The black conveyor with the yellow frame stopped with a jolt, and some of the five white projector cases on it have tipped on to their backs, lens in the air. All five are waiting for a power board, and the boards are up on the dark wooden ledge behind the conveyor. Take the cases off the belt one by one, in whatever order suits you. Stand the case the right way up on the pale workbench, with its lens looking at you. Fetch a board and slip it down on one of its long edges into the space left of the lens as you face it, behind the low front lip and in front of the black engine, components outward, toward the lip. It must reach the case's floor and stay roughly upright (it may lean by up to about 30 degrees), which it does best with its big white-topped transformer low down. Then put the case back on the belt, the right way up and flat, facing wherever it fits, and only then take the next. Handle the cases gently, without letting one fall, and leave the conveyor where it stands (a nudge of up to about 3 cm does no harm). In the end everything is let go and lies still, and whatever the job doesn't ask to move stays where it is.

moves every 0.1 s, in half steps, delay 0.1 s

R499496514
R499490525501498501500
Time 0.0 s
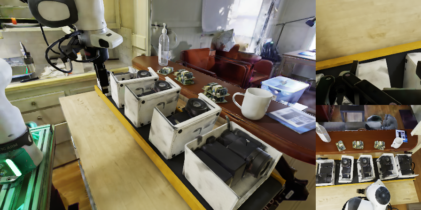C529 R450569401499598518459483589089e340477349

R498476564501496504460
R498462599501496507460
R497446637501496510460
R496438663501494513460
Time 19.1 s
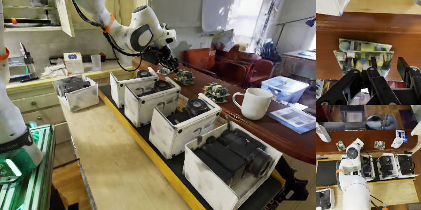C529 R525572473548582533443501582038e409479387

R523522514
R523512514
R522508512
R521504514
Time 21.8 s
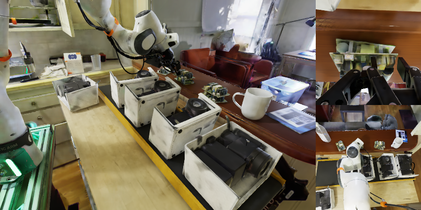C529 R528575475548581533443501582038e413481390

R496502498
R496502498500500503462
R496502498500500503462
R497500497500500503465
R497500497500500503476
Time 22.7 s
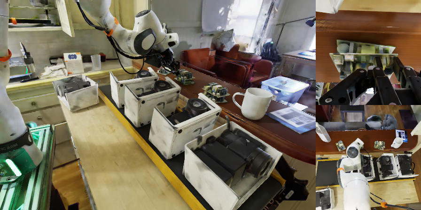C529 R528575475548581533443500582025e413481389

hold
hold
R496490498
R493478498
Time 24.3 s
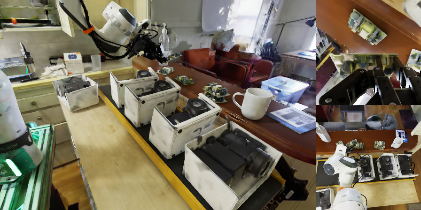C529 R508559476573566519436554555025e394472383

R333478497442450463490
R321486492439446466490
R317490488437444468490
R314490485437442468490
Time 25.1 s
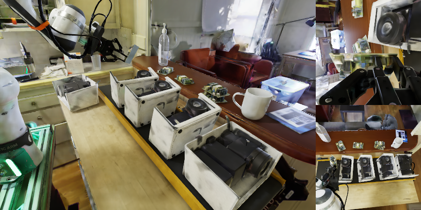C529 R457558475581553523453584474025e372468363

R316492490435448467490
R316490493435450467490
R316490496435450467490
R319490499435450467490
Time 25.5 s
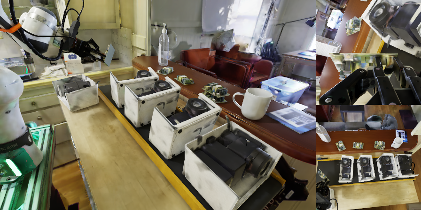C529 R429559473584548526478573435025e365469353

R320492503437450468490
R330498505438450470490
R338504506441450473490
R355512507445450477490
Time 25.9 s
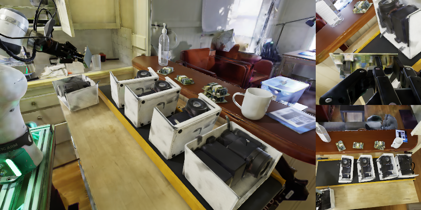C529 R404559471585543531508547412025e363470348

R367520507449448482490
R383530508454446485490
R395536506460444488490
R406544504465440491490
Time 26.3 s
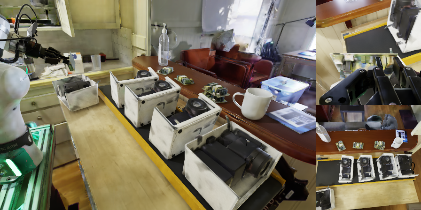C529 R386562469581542540535518408025e363471346

R412548501469436493490
R425550503478440493490
R437552505486446494490
R453550510493462498490
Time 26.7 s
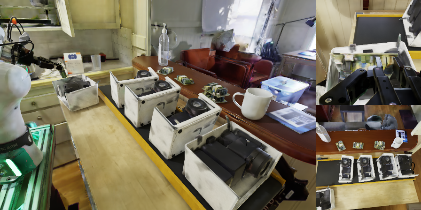C529 R377571467572546552559499419025e365471344

R463548512499476501490
R465532518503486506490
R463520522504490507490
R466512525504492510490
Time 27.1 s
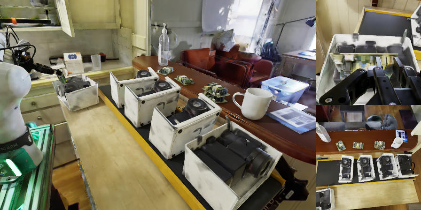C529 R375577465569545557566493425025e365471344

R467506527505492512490
R467504527507492510490
R467504527507492510490
R475504523505496509490
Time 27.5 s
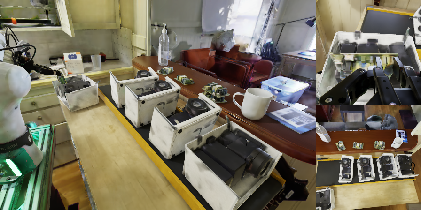C529 R374578466567546558568494427025e364471345

R484502518503498506490
R489502512
R497502506
hold
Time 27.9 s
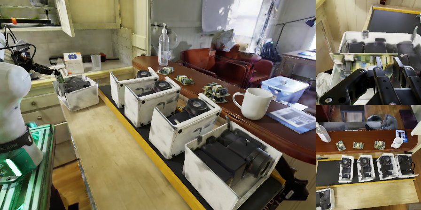C529 R371578469565547560569498428025e364471347

hold
R504498499
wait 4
R500510500
R500522500
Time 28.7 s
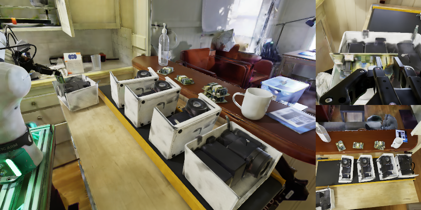C529 R371579469565547560569498427025e364470348

R500538500
R500554497
R501566499
R500572500
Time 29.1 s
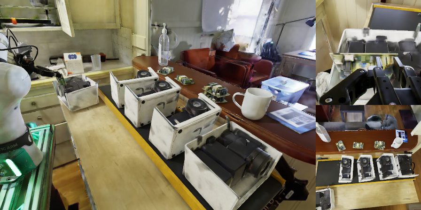C529 R372582469564547561569498428025e364470352

R503574503
R505572509
R504570513
R502570514
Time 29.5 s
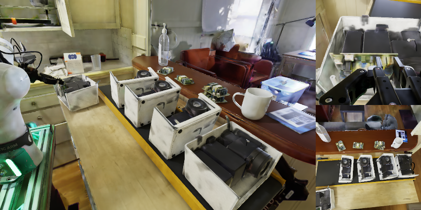C529 R373592469564547561570498428025e364468363

R498566513
R497564511
R494556508
R494550505
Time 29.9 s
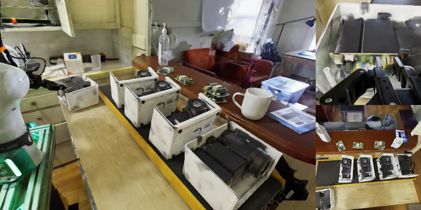C529 R374601470564548560569498428025e365469377

R493538504
R493528504
R493518501
R493510501
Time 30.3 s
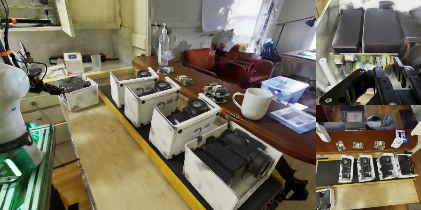C529 R374607471564548559569497428025e366471386

R493504501
R492502500
R494502500
R493502501
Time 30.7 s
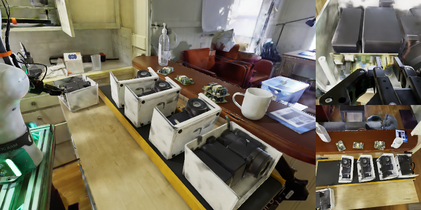C529 R374608471564548559569498427025e366471388

R493502501
R494502500
R494502500
R497502500
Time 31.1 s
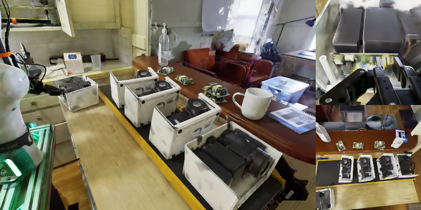C529 R374608471565547560569498427025e366471389

R497502500
R497502500
R497502500
R497502500500500503514
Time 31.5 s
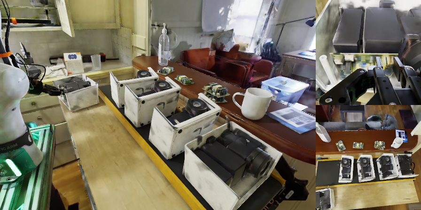C529 R373608471565546560569498427025e366471389

R497502500500500503507
R497502500499500501507
hold
R504500496
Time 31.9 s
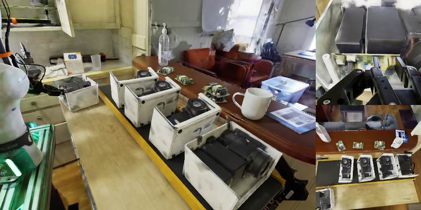C529 R372608471565547560569498428031e366471389

R506498497
R506498497
R506496497
R506496497
R506496497
R498486491
R491478487
R480456475503502503500
R471438464505504506500
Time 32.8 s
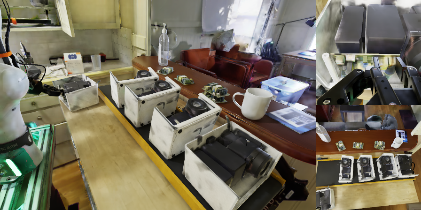C529 R372608470564548559568499427031e366471388

R473428467517516522500
R480426472528526537500
R497434481538542552500
R509444486545554565500
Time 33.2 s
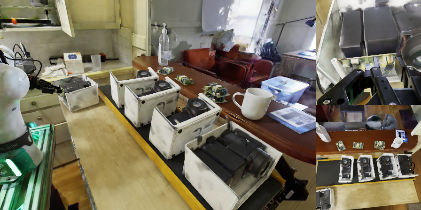C529 R368602468563553556560512421031e364469375

R519454491547564570500
R523460496547570573500
R528464499546576572500
R531468502546578572500
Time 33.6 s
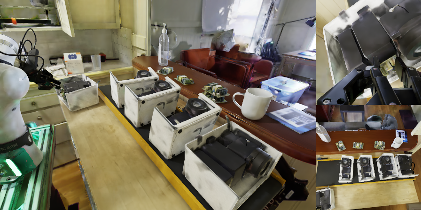C529 R369596468559563550523546414031e364468362

R534472505543582569500
R537476505542584567500
R539478508540586566500
R540480512539588564500
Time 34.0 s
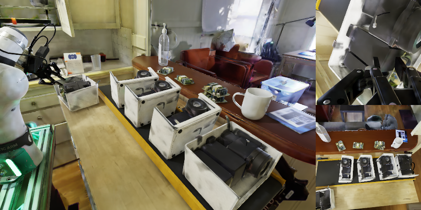C529 R374592469554573543476562425031e364469356

R542480516536590561500
R541480519535594560500
R540480520532596557500
R540482520528598555500
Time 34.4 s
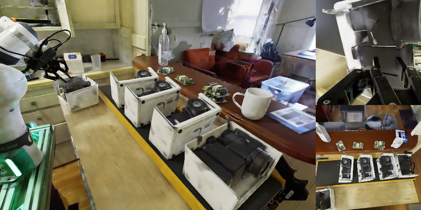C529 R381588472545583534425556465031e365469355

R539484519526600552500
R539486519523600552500
R539490519517602549500
R539494519513604547500
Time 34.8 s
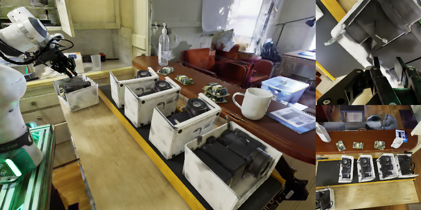C529 R388584476536589528407533516031e366469355

R537496520506606546500
R534498520503608543500
R533498522499610541500
R533500522498610540500
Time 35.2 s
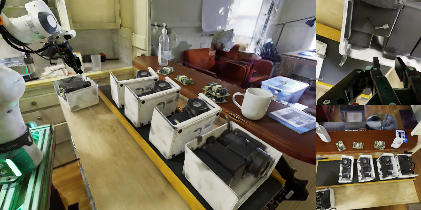C529 R395580479527594520424508564031e368468360

R530500521494612538500
R527502521492612536500
R522506521488612535500
R517510522488612535500
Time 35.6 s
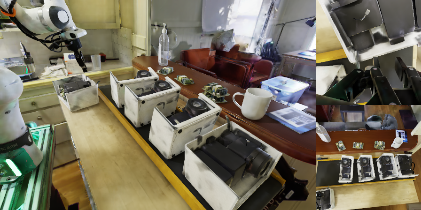C529 R402578482518598510470496595031e370468367

R510516520484612533500
R506520519483612532500
R502526517480612532500
R498528518477612531500
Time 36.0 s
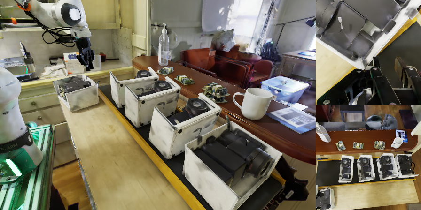C529 R408578485507600502527497596031e375468375

R491544514477596526500
R485556511478578523500
R477564504482548516500
R472562499485526513500
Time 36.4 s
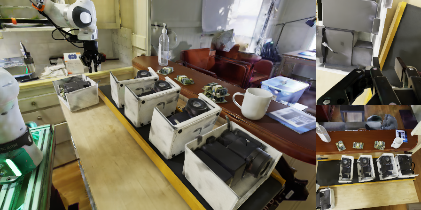C529 R411583487496600496568506573031e380470383

R470544497488512511500
R472526499492506510500
R473514500494504508500
R476508500495504507500
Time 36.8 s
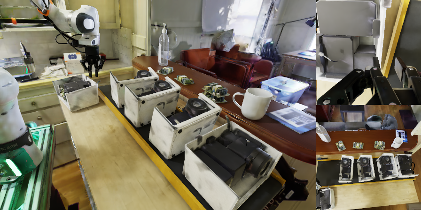C529 R410588486493599493573510568031e382471387

R476508500495502507500
R476510500495502507500
R477510499495502507500
R480508499496500504500
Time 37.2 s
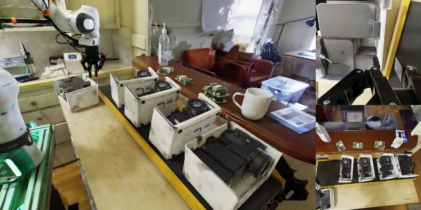C529 R409589487492599493573511567031e382471388

R486504499
R492498500
R497496497
R500496497
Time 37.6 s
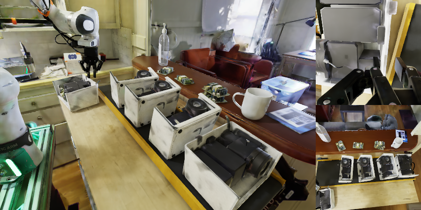C529 R407590487490599491573513567031e383471389

hold
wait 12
R503520497
R503542494499502499500
R500562494
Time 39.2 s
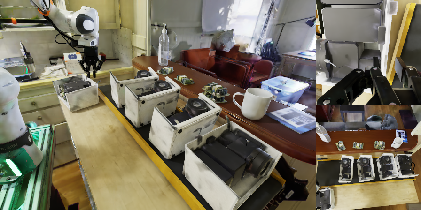C529 R407590486490599491573514567031e383471389

R500580497
R501566501501500499481
R504548504501500499481
R505526509501500499484
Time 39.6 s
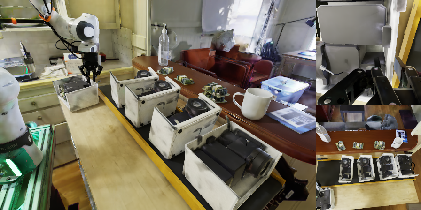C529 R406598485489599490574515566024e384472391

R507514510503500497495
R504512507
R504512507
R505512506
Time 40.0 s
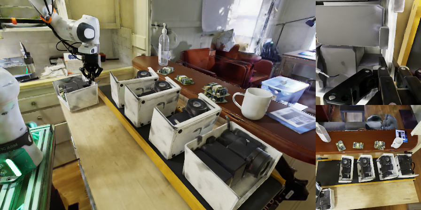C529 R406599485489599490574515565013e384473392

R504510504
R503508503
R501504501
hold
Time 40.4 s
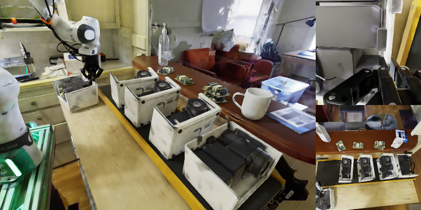C529 R406600486490599491574514566013e385473393

R499510499
R497522497
R494534497
R494542497
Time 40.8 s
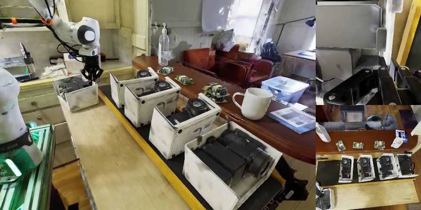C529 R407602485490599491574513566013e385473393

R494538497
R493532498
R494518500
R496508501
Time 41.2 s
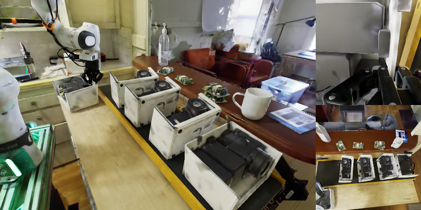C529 R406608485490599491574514566013e386474396

hold
hold
hold
hold
